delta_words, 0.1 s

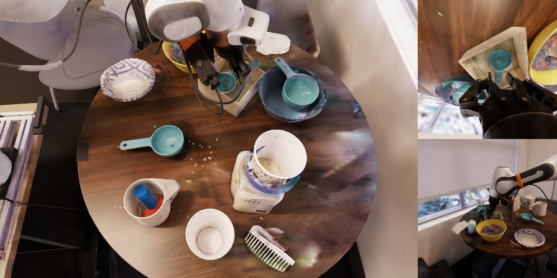R 86 563 489, 26 96 13, -43 -1 90, 46. Camera 619, 1 89 46, 100 -1 0

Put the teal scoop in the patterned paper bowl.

R right 2 tipright 1 close 1
